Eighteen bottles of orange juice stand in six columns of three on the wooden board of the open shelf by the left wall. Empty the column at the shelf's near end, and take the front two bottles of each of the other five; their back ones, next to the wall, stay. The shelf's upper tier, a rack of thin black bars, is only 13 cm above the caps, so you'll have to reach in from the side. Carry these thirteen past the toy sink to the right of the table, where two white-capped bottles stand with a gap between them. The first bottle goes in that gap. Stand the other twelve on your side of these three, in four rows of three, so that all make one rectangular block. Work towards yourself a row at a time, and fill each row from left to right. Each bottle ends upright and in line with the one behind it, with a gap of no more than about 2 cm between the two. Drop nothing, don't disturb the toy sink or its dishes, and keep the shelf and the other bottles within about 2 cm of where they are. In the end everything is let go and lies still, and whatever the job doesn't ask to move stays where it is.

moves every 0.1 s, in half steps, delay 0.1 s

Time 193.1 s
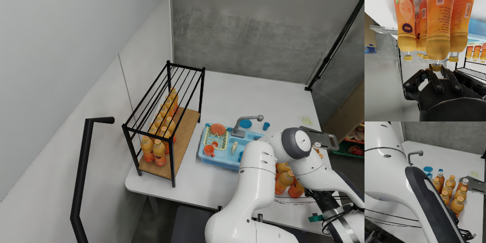C549 R653734364489512599401500489031e585657351

R503528510497506500490
R504530507497506500490
R504530505497506500490
R504526502
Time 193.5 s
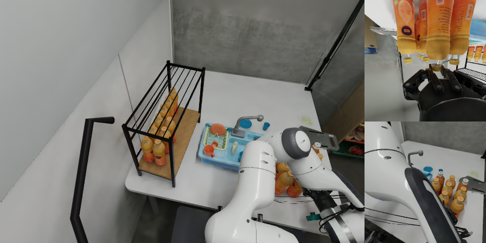C549 R652736365490512599400500490031e585657351

R506522500
R506518498
R506518498
R506518498
R506518498
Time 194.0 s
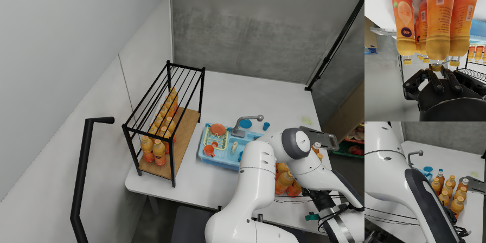C549 R653738365491513599400500491031e584657351

R503516497
R500512497
R500508497
R499506496
